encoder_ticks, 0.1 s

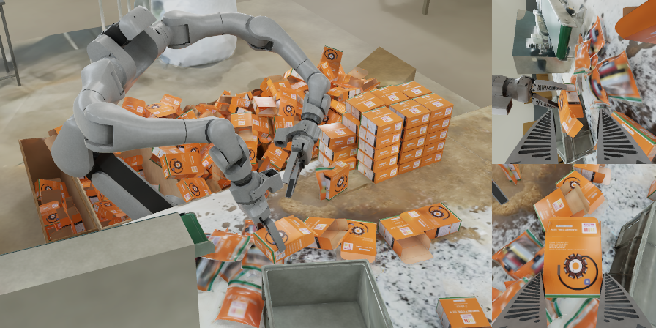R joints 60 -69 -116 -112 72 -59 18, 539 -254 155, 27 21 -94, 77 -63 8, 105. L joints -43 36 127 -65 33 -52 34, 526 -44 185, -1 -91 -42, 2 42 -91, 80. Camera 908 -1462 1270, -28 78 -56, 94 34 0
2727,1262,730,779,2865,1379,2251,105,1559,2455,3499,1311,2427,1457,2438,80

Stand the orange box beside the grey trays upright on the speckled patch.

2751,1228,694,746,2713,1461,2386,101,1559,2455,3499,1311,2427,1457,2438,81
